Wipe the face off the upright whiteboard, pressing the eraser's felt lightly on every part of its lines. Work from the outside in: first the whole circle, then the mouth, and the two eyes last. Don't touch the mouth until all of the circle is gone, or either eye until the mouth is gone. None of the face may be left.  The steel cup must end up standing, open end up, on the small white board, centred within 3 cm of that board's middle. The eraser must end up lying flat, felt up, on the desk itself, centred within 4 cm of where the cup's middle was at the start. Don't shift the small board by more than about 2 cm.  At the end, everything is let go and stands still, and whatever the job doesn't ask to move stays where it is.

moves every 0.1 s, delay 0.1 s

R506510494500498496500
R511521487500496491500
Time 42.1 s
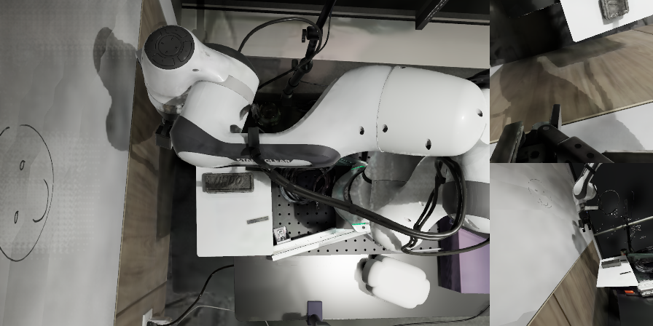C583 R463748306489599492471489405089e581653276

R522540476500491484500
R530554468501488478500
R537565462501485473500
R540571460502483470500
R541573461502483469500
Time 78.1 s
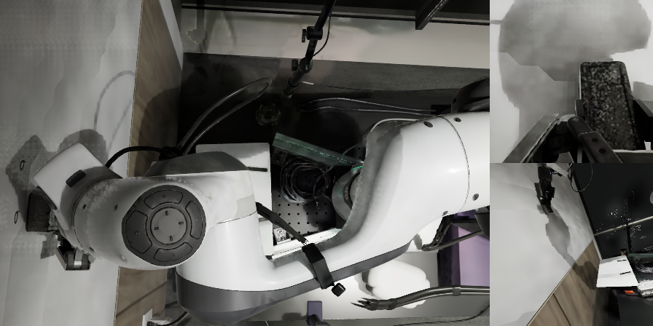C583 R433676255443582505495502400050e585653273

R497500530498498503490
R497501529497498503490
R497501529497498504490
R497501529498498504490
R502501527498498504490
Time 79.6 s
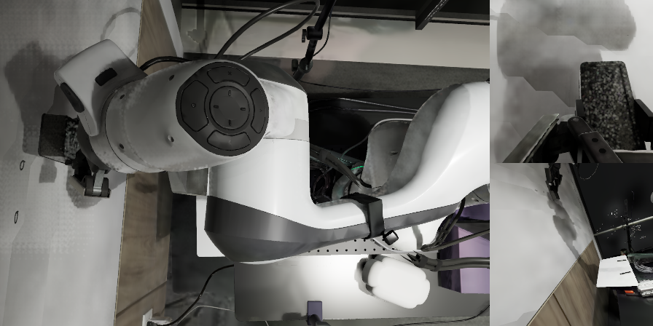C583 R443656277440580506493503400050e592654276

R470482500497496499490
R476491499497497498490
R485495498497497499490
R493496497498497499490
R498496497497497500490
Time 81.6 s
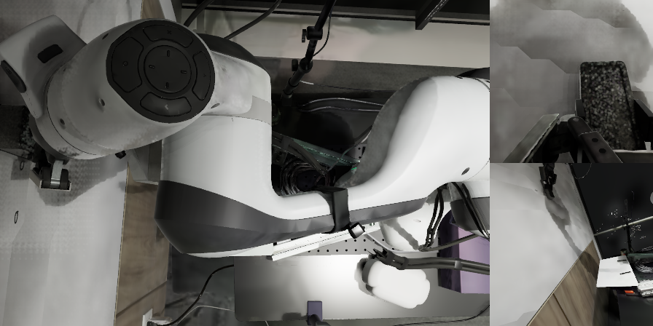C583 R434648277442581502496500400050e579653275

R490497489
R489497483
R489497477
R489497474
R488497472
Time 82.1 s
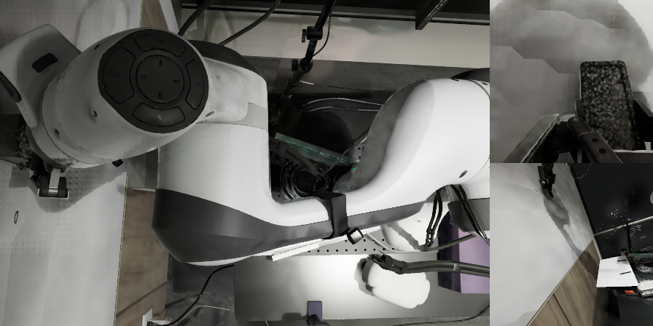C583 R434648274442582501497500400050e578653274

R488497472
R488497473501502502490
R488496474501503502490
R489496475502503503490
R489496476502503503490
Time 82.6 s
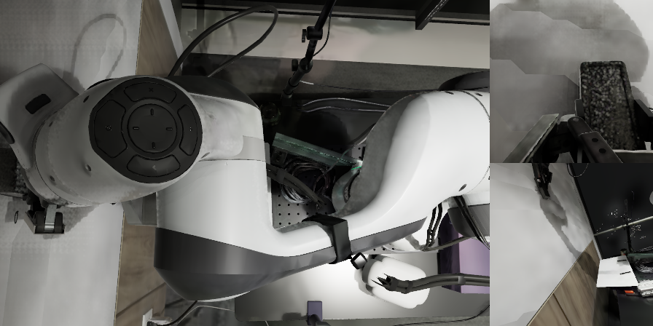C583 R434648264443582499499498400050e577653273

R489496476502503503490
R489496477502503503490
R489496477502503503490
R489495477502503503490
R489495477502503503490
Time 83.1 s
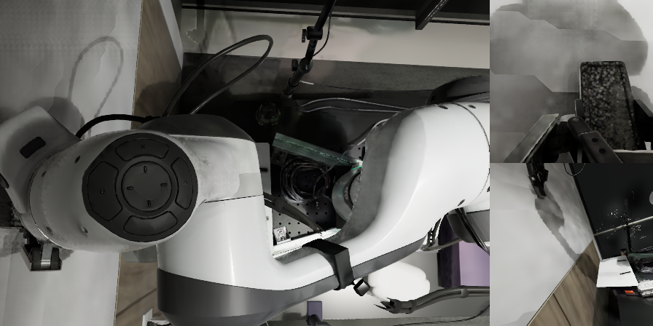C583 R433649254443582499499498400050e575653272

R489495477502504503490
R497496478502504503490
R504496480502503503490
R509490484502503503490
R512484488503504502490
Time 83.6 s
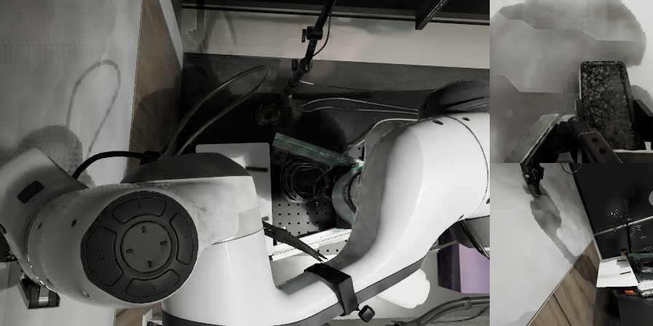C583 R433648245443582499499498400050e574653271

R518476489503504502490
R523469487502504502490
R521471489502504502490
R517476492502504502490
R509485498502504501490
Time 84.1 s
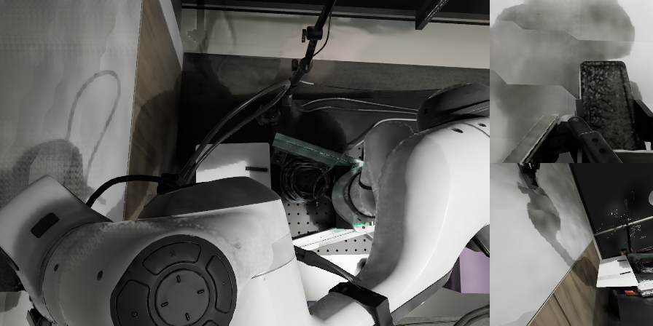C583 R440641238442581498500498400050e575653270

R503492502502504501490
R500496504503504501490
R498498504503504501490
R498498504502504501490
R498498504502504501490
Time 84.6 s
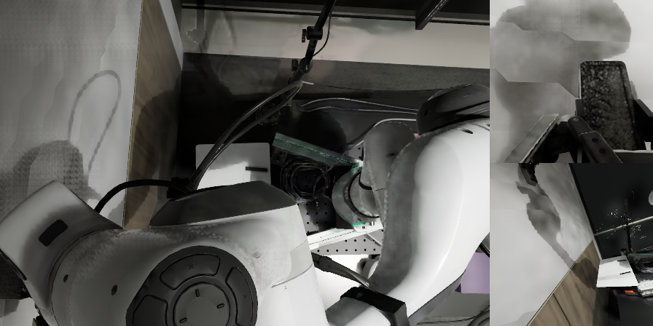C583 R442638238442581499499498400050e575653269

R498498502502504501490
R499498502501503501490
hold
hold
R500500502
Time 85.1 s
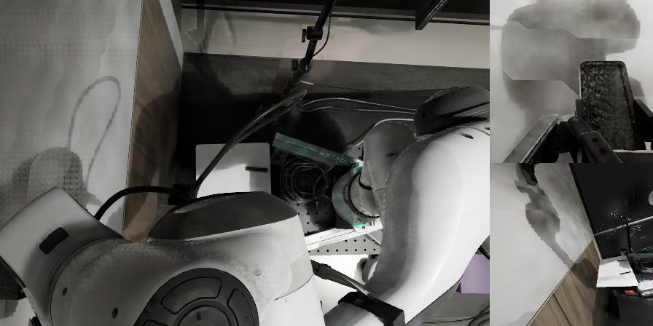C583 R442638238441581502496500400050e574653269

hold
hold
hold
hold
hold
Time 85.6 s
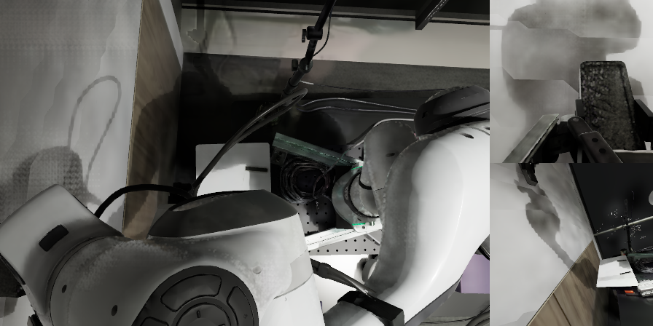C583 R442638238441581503495500400050e575653269

R509510500500502500490
R518520500500504500490
R533539500500509500490
R546553500501513500490
R551569502501518501490
R552580504501522502490
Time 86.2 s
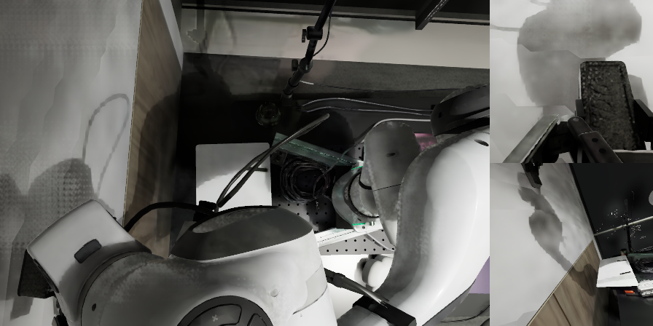C583 R448646237444582508486500401050e582653270

R546590507501525503490
R540596509501528503490
R534598510501529503490
R531598511501530503490
R529596511501530503490
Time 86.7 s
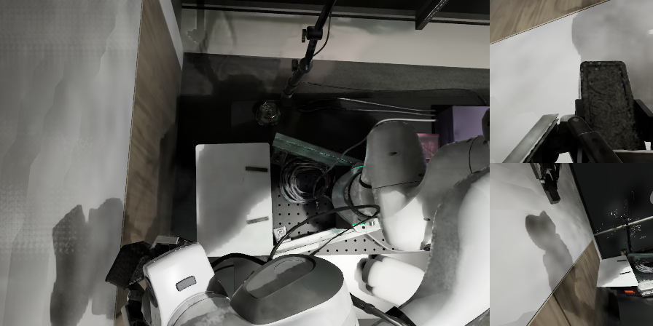C583 R463678236451583527454502411050e599656269

R528593510501530503490
R527591510501530503490
R526589509501530504490
R526589508501530503490
R525589507501530503490
